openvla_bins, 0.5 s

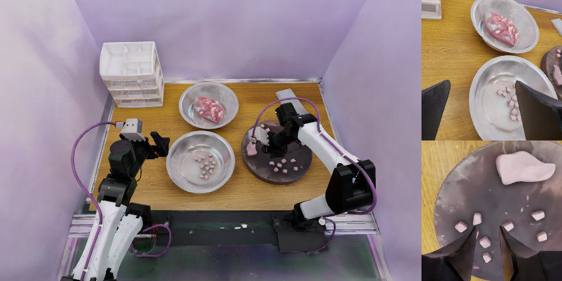R 245 49 953, -41 40 82, 3 -89 45, 29. L -196 -6 830, 24 -69 68, 94 -1 -34, 86. Camera 965, 0 -50 -87

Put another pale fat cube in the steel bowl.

136 139 144 127 129 128 87 128 128 128 128 128 128 255
